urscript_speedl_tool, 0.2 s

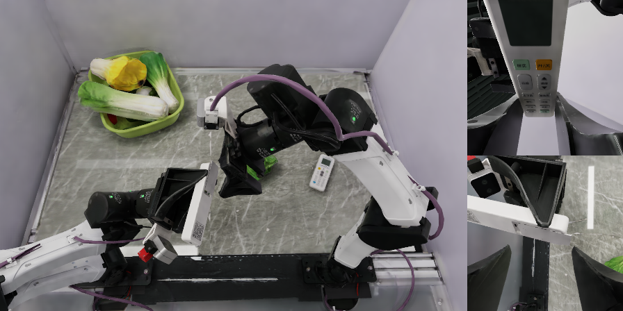R -7 539 279, -80 59 -13, -5 14 99, 74. L -39 560 271, 86 -50 -14, 49 87 -7, 35. Camera 961, 2 86 51, 100 -3 0

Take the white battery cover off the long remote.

speedl(in_tool([0.004, -0.014, -0.003, -0.33, -0.02, 0.01]), a=5) # right
rq_move(34) # right
speedl(in_tool([0.001, -0.002, 0.000, 0.00, 0.00, 0.00]), a=5) # left
rq_move(255) # left
